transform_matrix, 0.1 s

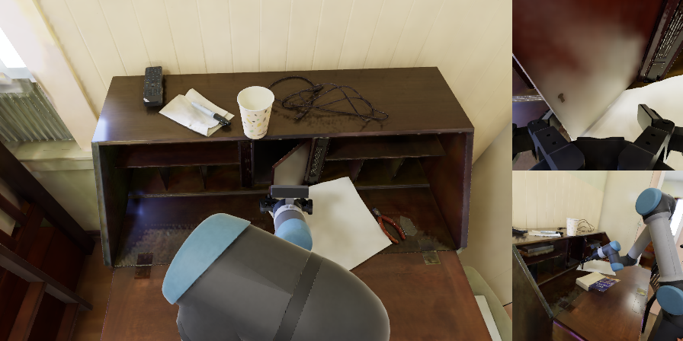R 651 -98 56, 76 -2 -65, -4 -100 0, 85. Camera 149 -4 877, 59 -1 -80, -2 -100 0
matrix: 0.645 -0.036 0.763 0.651 -0.026 -0.999 -0.025 -0.098 0.764 -0.004 -0.645 0.056; gripper: 0.085

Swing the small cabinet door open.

matrix: 0.644 -0.038 0.764 0.635 -0.027 -0.999 -0.027 -0.112 0.765 -0.003 -0.644 0.058
